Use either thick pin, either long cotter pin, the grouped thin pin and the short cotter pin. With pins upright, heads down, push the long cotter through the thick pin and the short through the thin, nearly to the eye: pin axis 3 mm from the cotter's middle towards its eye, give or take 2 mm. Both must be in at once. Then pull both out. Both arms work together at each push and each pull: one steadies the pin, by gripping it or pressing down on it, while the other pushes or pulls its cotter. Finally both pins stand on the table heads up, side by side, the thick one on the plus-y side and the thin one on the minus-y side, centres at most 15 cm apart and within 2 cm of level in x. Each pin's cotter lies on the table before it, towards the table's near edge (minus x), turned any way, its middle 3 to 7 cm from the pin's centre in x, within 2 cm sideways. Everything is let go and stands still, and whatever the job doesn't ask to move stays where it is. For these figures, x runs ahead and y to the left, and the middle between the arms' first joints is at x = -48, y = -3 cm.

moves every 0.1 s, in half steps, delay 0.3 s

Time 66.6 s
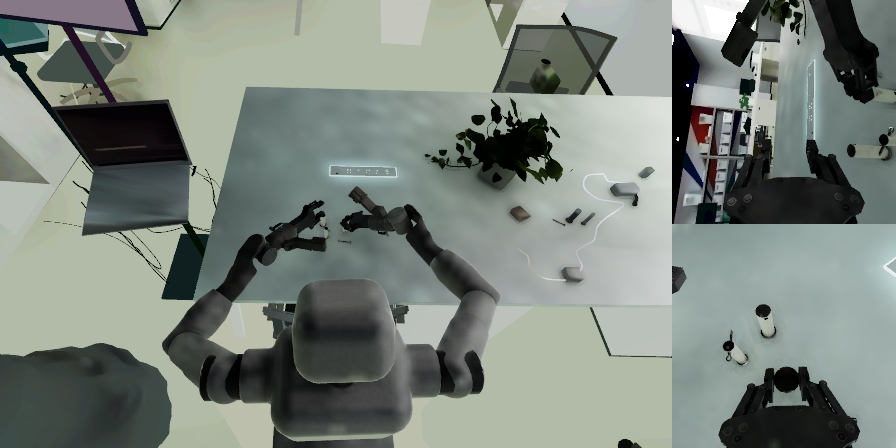C556 R517774433437564544558501582026e603721338 L498743426565517574511594469038e411740309

R500508498 L496504502441484435500
R500508498 L498506500462488458500
R500506498 L498502500489496488500
R502506498
R502506498
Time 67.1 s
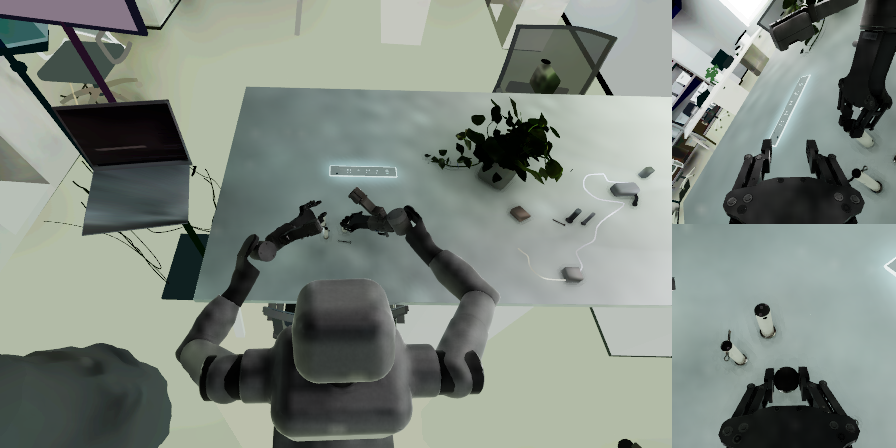C556 R516774433437564544558501582026e602721338 L498744426565516574545570445038e416745307

R502506498
R502506498
R502506498
R502506498
R502506498500500498515 L496516496488504495500
R502506498500500498515 L494532490473510487500
R508492494500500498513 L488542493469510485500
R514468491 L486544497471508487500
R514456489502502502500 L488548497471510487500
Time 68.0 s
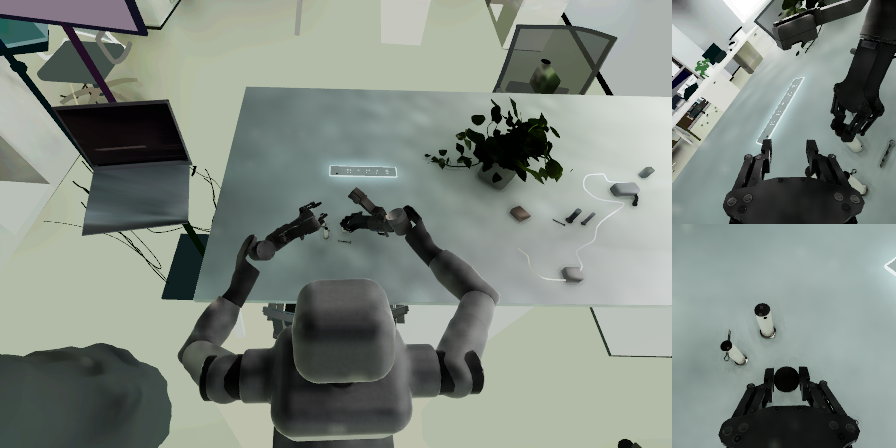C556 R517776432438565544558501582036e603721337 L498747424569520569548559435038e418746306

R507456486504502504500 L490548496469510487500
R491462478506500508500 L488550497469510487500
R483470473508500510500 L490552494469510485500
R471478469509498512500 L490554496471508487500
R469486469509498512500 L490548498475506489500
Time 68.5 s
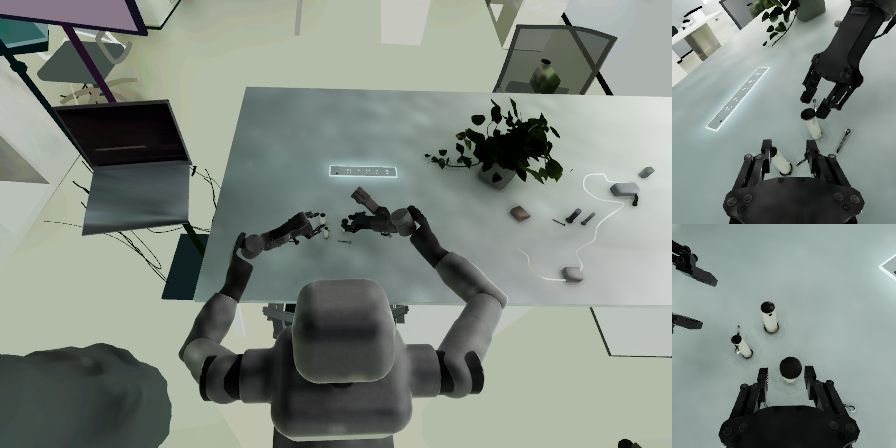C556 R518768428437563545559500581039e607721334 L496760422578529555546533417038e419745309

R473492475506500510500 L492538500482506491500
R481496481504500508500 L496532498486504493500
R485498487504500508500 L498526500490504494500
R488500491504500506500 L498520498492504496500
R490500492 L498516500494502498500
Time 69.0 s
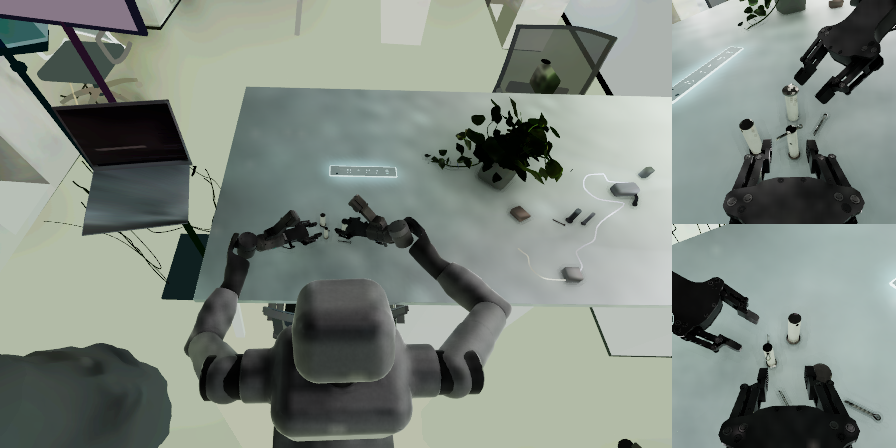C556 R511766422432555548558501582039e609724330 L494771420584531544543510410038e421745312

R492498494504500504500 L498514500494502498500
R492498494e498514490 L500514500494502498500
R492500492502500504500 L498512502496502498500
R488496493 L500512500496502496500
R490494494504500504500 L498508500
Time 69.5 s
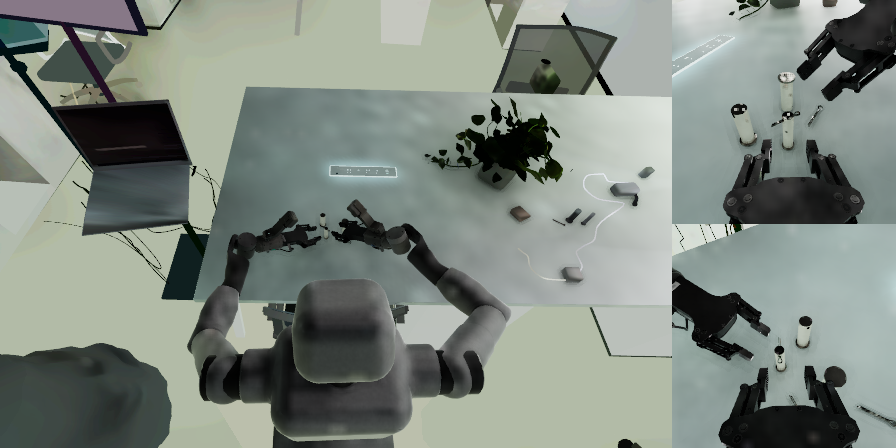C556 R510768420430551550558500581039e609727328 L493776420586532540541503409038e423745314

R494492498 L500504500
R498494500
R500494502
R500494502
R500494502
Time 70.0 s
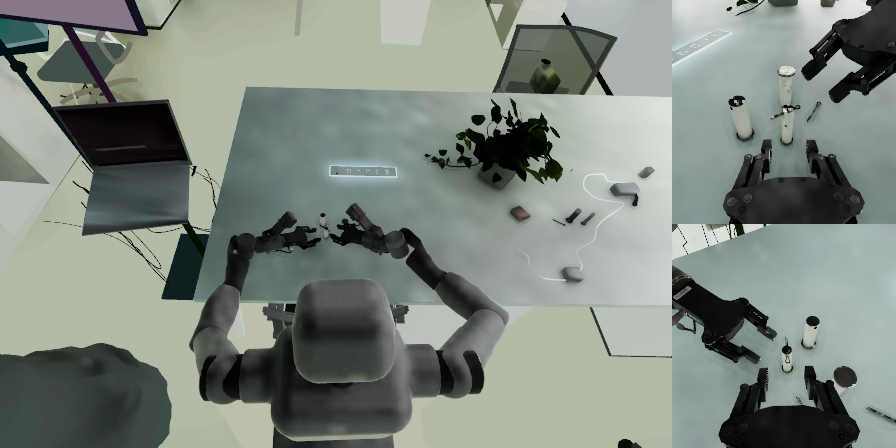C556 R508768418429549550558501581039e609729326 L493778420587531538540500408038e424744315

R502496502
hold
hold
hold
hold
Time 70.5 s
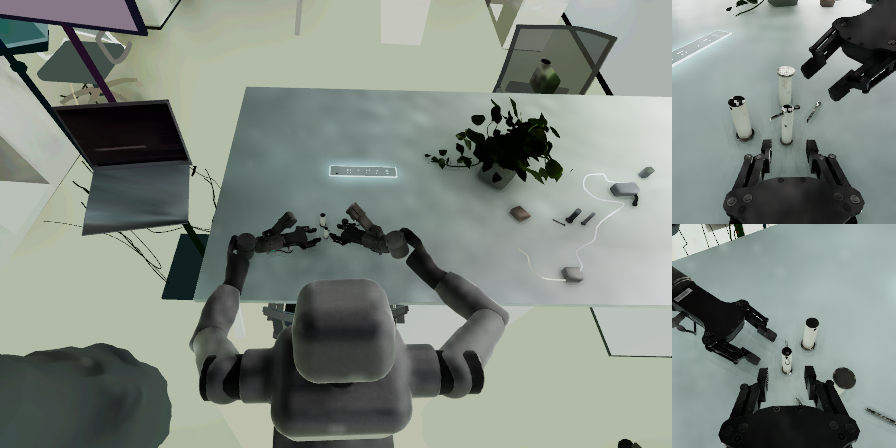C556 R508767418429549551558500581039e609729326 L493778420587531538540501408038e424744316

R490510508500500500473 L512506507
R483520513500500500473 L525512513
R484520509498500500481 L522510509
R486518507498500500495 L516508507
R486514509 L516510509
R484514505 L518508507
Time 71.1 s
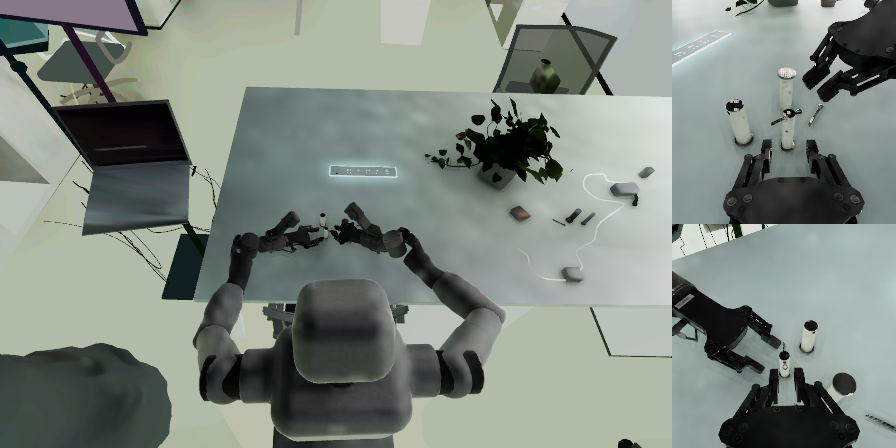C556 R506769420429548551559500581015e607730327 L496779421587531538540501408038e426744317

R490510502 L510506506
R490508502 L508504506
R490508504 L510506506
R488508505 L512504505
R490510504 L510506506
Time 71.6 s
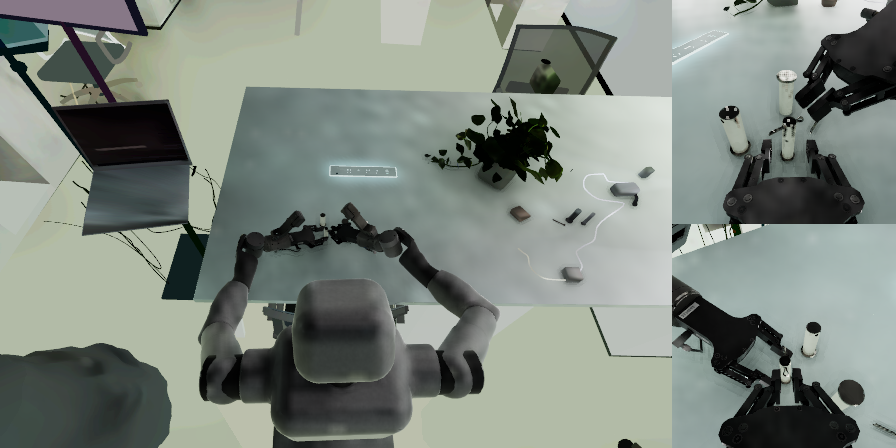C556 R504772422429549551559500581013e604731329 L500780423587531538540501408038e429744319

R490508502 L508504504
R494506500 L506504502
R496504498
R498504498
R498502498
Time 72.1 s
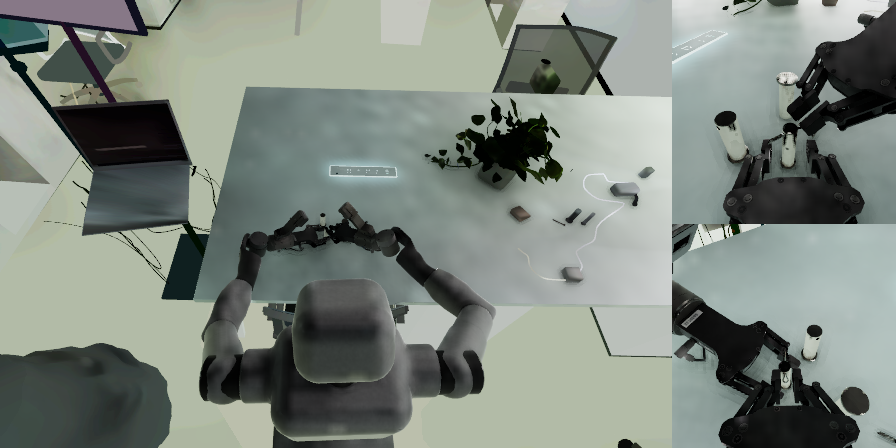C556 R502773423429549551559500581013e602731330 L502781424587531538540501408038e431744321

hold
R498502500500498500493 L498500500498500500462
R498502500500500498493 L498502500498500500462
L500502500498500500475
L500500500500500500488
L500500500500500500488
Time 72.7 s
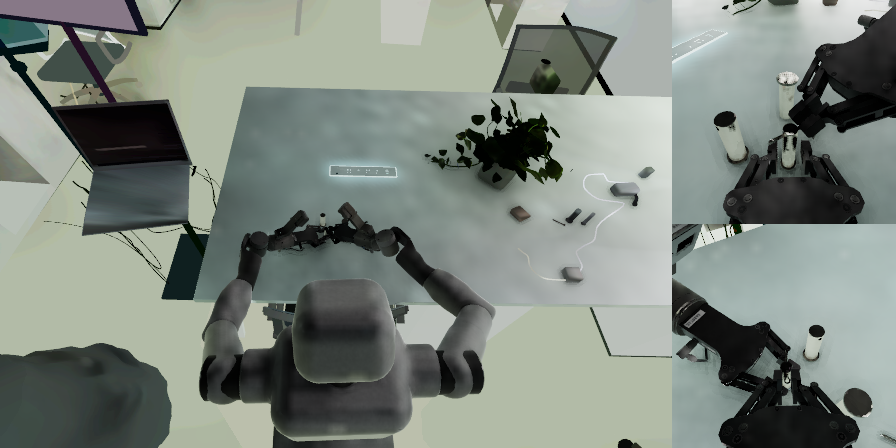C556 R502773423429549551558500581005e602731330 L502781424587531538540500408013e431744321

L500502500500500500488
R506500496500500500506
R512500491
R521500485
R527500481
R529500479
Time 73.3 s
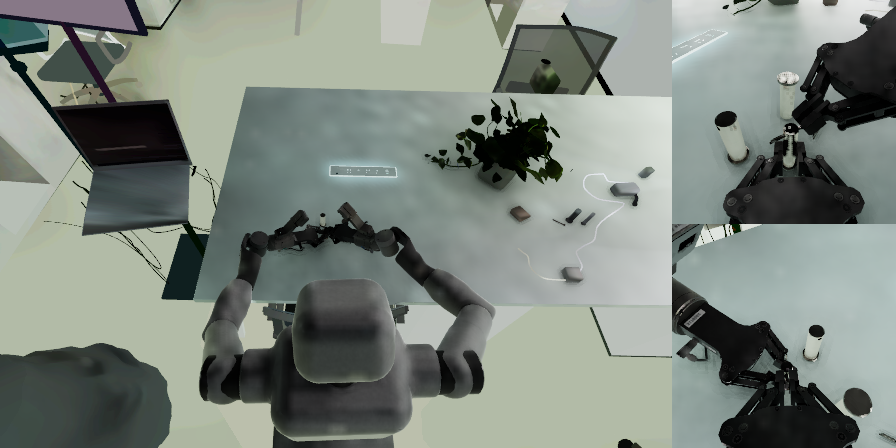C556 R502773423429549551558500581005e603731329 L502781424587531538540500408013e431744321

R529500477
R529500477
R529500479
R544506490500496500500 L502476498502502500490
R556514499500494500500 L506450500506502502490
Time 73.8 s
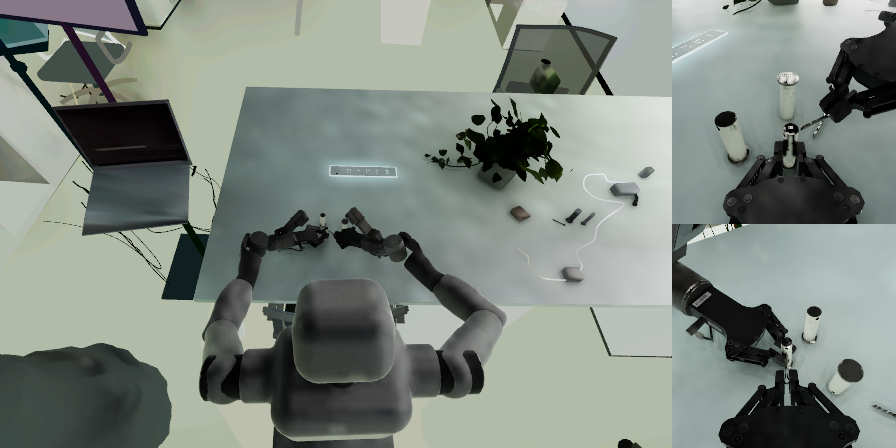C556 R509773417429549551558500581005e609730325 L502781424587531538540500408013e431744321

R566524509500496498500 L516434499518506501490
R564524509500494498500 L522436499526506503490
R566524507500494498500 L528444499530508505490
R568522509500496498500e511498485 L532444497534510504490
R564522507498496500500e507500488 L534444498534510502490
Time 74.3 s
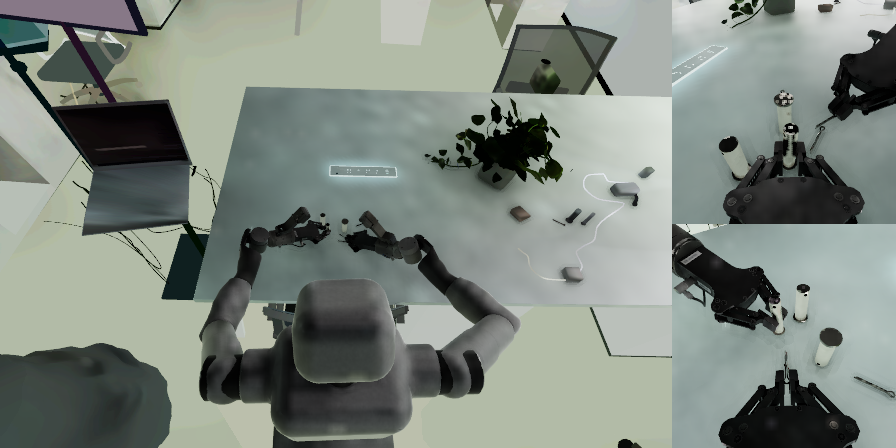C556 R521776416426549547554500584005e615727321 L505772424587529539538510408013e429744320

R562520509498496500500 L534440498534510502490
R556522509500496498500 L534440498534510504490
R548520508 L534438498536510504490
R528514503 L522458499522506501490
R518512501 L520464499518504499490
